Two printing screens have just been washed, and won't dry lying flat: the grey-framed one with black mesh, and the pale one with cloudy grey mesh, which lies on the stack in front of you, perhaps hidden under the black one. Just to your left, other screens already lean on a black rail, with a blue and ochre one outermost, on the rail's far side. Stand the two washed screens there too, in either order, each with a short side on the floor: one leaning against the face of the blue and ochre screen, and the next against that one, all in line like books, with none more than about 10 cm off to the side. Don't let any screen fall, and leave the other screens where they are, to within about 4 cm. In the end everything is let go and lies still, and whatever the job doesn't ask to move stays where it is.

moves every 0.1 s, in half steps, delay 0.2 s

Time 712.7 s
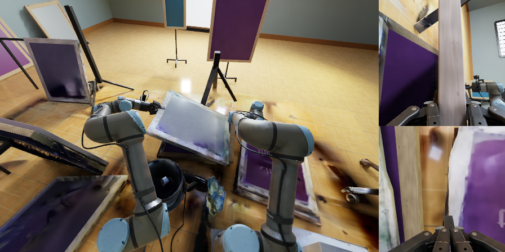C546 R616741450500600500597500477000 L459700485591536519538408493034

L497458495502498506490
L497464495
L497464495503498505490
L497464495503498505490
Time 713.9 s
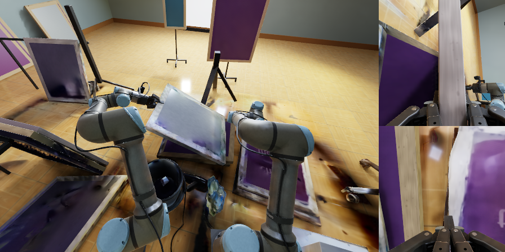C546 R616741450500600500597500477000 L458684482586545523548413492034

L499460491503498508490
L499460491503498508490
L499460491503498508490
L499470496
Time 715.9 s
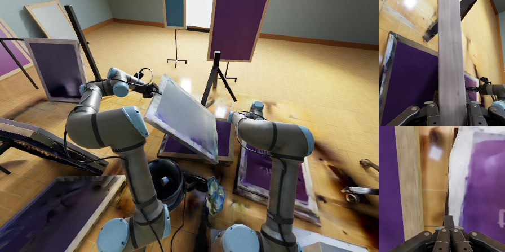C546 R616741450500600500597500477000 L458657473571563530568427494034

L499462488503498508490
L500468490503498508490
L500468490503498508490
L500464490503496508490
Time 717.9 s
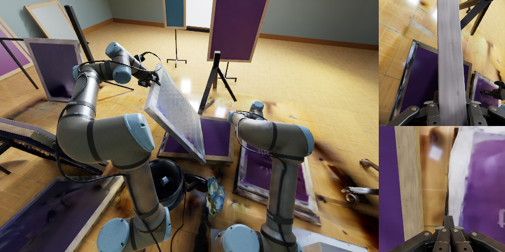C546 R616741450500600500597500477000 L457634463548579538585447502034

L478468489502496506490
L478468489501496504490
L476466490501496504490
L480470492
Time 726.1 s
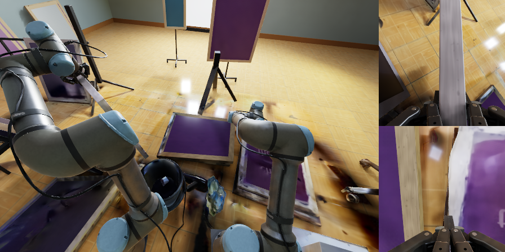C546 R616741450500600500597500477000 L364616439490589544570475567034

L463510496498492501490
L465508495498492501490
L466508497500492500490
L465510495498492501490
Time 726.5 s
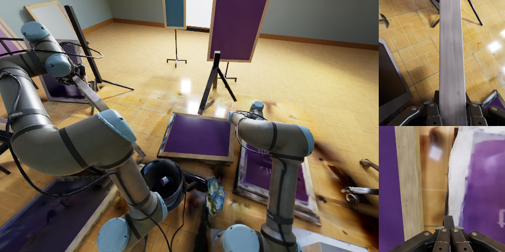C546 R616741450500600500597500477000 L358617438487589544567475570034

L463506496500492500490
L464506493501492502490
L463506496500492500490
L465508495498492501490
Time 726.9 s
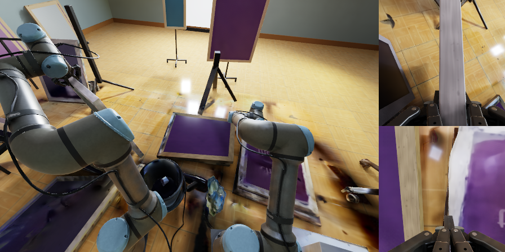C546 R616741450500600500597500477000 L352618437485589543564475573034

L464506493498492501490
L468508493498492501490
L465506495500492500490
L467508494500492500490
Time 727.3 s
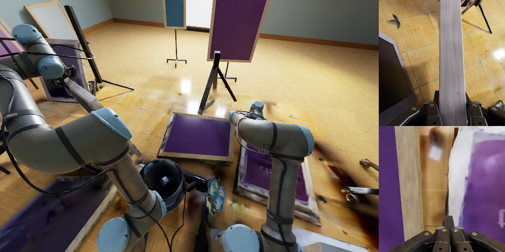C546 R616741450500600500597500477000 L347618436483589542560476576034

L463508492500494500490
L465508492500494500490
L464508493500494500490
L465508492500492500490
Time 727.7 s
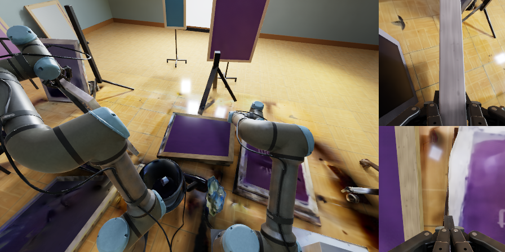C546 R616741450500600500597500477000 L341619434481589541557476579034

L464506493500492500490
L465506492500492500490
L468506493500494500490
L467508491500494500490
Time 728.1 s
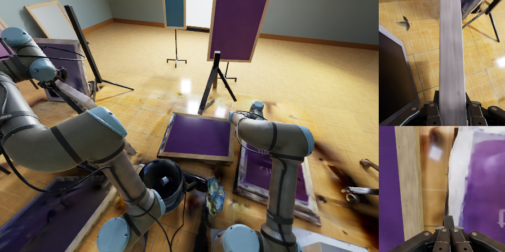C546 R616741450500600500597500477000 L335620433480589541553475581034

L464506491500494500490
L464504491501492502490
L464504491500492500490
L464506491500492500490
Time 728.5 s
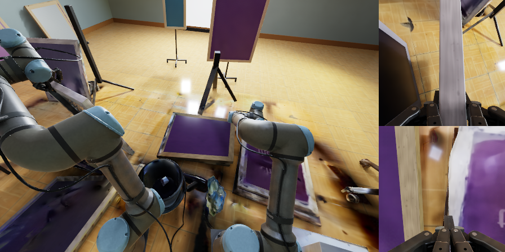C546 R616741450500600500597500477000 L330621431478589540550475583034

L464508491500494500490
L469508490500494500490
L467506491500494500490
L468508488500494500490
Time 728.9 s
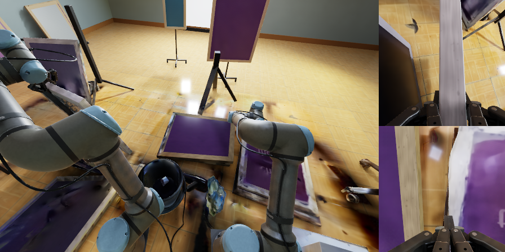C546 R616741450500600500597500477000 L324621429477589540546474585034

L466506490500494500490
L465506488500494500490
L466506490500492500490
L466506487500494500490
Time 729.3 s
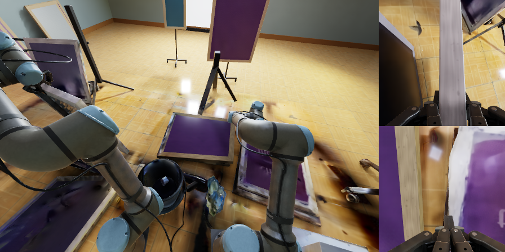C546 R616741450500600500597500477000 L319622427475589539543474586034

L466506490500494500490
L465506488500494500490
L469508490500494500490
L468506488500494500490
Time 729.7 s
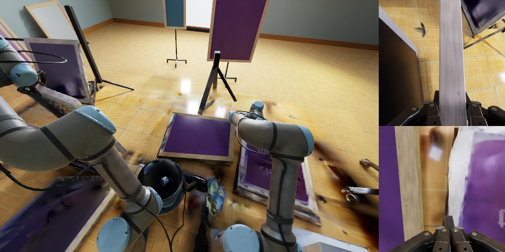C546 R616741450500600500597500477000 L313623425474589538540473588034

L465504488500494500490
L466504487502492499490
L466506487502494499490
L468506488502494499490
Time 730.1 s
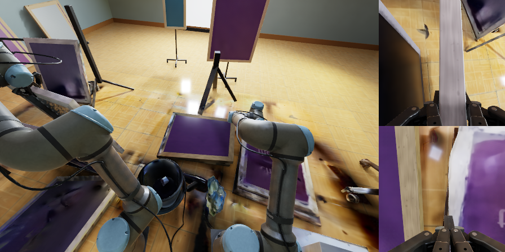C546 R616741450500600500597500477000 L308623423473589538536473589034

L465508488500494500490
L468506488500494500490
L478504493
L479504495500496500490
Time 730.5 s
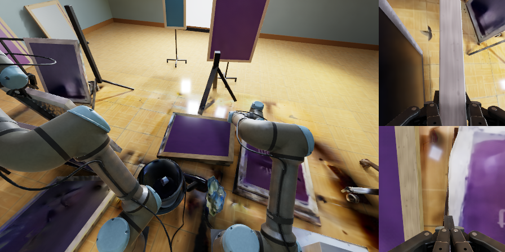C546 R616741450500600500597500477000 L303624421472588538533472590034

L481504494
L476506490500496500490
L477504492500496500490
L479506495
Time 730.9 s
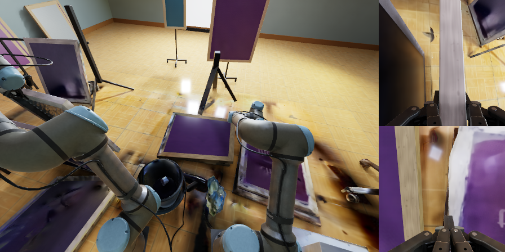C546 R616741450500600500597500477000 L299624419471588537530472591034

L479504495500496500490
L483504493
L484504494
L487504495500498500490
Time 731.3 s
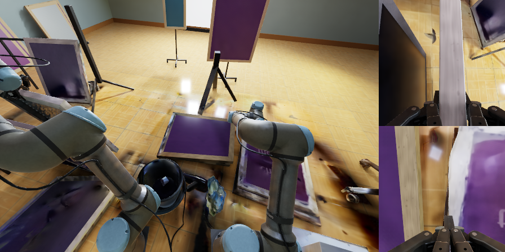C546 R616741450500600500597500477000 L296624418471588537529471591034

L486504497
L488504496500496500490
L486504497
L488504496
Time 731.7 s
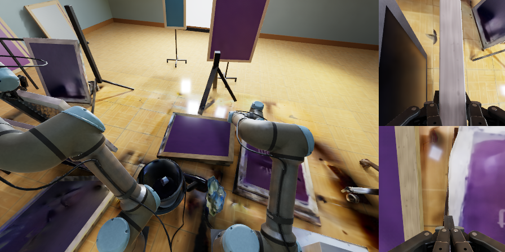C546 R616741450500600500597500477000 L294624417471588537528471592034

L489504498
L491504497
L492504498
L491504497500498500490
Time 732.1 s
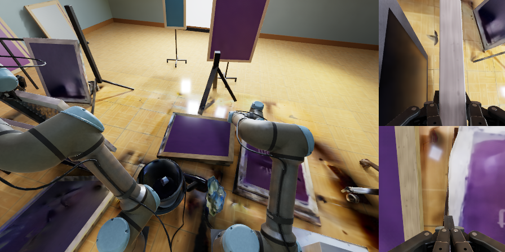C546 R616741450500600500597500477000 L293625417470588537527471592034

L493504497
L493504497
L492502498
L492502498
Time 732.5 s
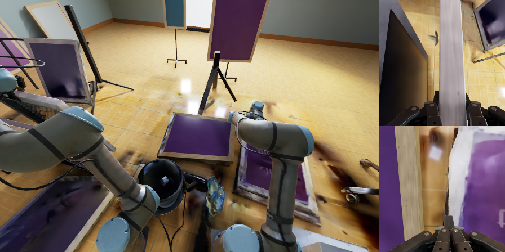C546 R616741450500600500597500477000 L292625416470588537526471592034

L491504497500498500490
L492504498
L491504497
L492504498
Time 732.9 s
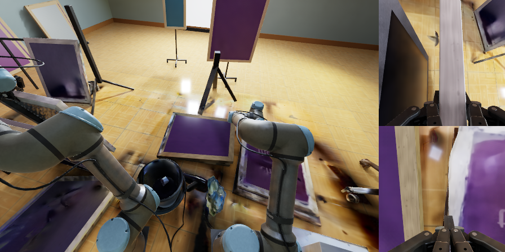C546 R616741450500600500597500477000 L291625416470588537525471592034

L494504499
L497504499
L497504499
L497504499
